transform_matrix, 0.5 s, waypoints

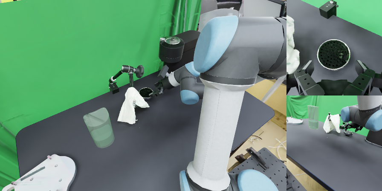R 622 -39 72, 52 42 -74, 64 -77 0, 85. Camera 57 334 748, 60 -32 -73, -47 -88 0
matrix: 0.572 0.638 0.516 0.622 0.475 -0.770 0.425 -0.039 0.669 0.002 -0.744 0.072; gripper: 0.085

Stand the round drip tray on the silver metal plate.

matrix: 0.571 0.640 0.514 0.627 0.472 -0.768 0.432 -0.031 0.672 -0.004 -0.741 0.048
